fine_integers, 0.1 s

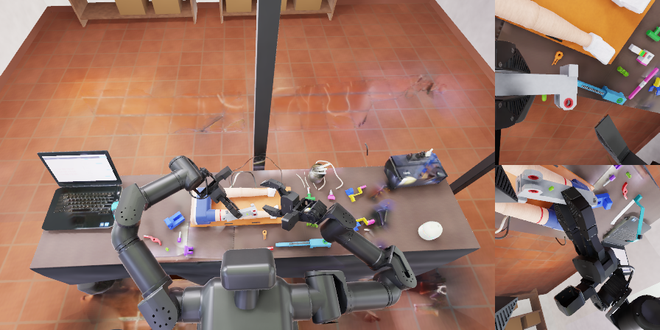R 420 -74 309, 49 77 -40, 55 8 83, 108. L 375 22 217, -38 -58 -72, -78 -22 59, 27. Camera -82 -1 1339, 53 -2 -84, -4 -100 0
41997,-7351,30874,12350,22550,16801,10780,37509,2217,21653,19986,-12759,-98,2702

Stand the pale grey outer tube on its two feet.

39011,-5137,28337,11457,23594,17233,10780,37495,2212,21652,19992,-12755,-91,1572
